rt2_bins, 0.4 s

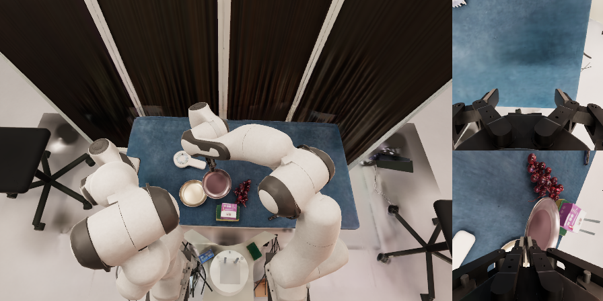R 401 84 155, -35 -14 -93, -86 -35 38, 3. L 332 448 141, 0 0 -100, -100 1 0, 85. Camera -82 26 1231, 47 0 -88, 2 -100 1

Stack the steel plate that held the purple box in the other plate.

0 126 172 121 128 128 115 255 128 128 128 128 128 128 0
